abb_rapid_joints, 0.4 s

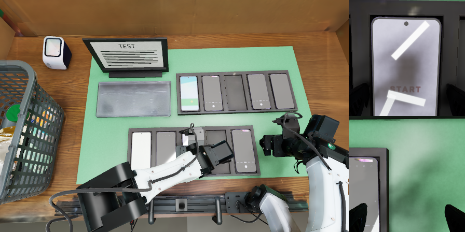R joints -31 62 39 -53 -11 -30, 200 -331 94, 33 1 -94, 0 -100 0, 89. L joints -66 104 62 -40 -19 -67, 185 -44 36, 36 0 -93, -1 -100 -1, 90. Camera 66 32 791, 33 -1 -94, -3 -100 0
T_ROB_R: MoveAbsJ [-30.6,62.1,39.3,-52.7,-10.6,-29.9], vmax, fine, tool0;
T_ROB_R: g_MoveTo 88.5;
T_ROB_L: MoveAbsJ [-66.3,104.1,61.8,-39.7,-19.4,-66.5], vmax, fine, tool0;
T_ROB_L: g_MoveTo 89.9;

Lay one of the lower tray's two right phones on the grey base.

T_ROB_R: g_MoveTo 88.7;
T_ROB_L: MoveAbsJ [-65.9,105.2,61.1,-38.9,-18.0,-66.1], vmax, fine, tool0;
T_ROB_L: g_MoveTo 88.3;
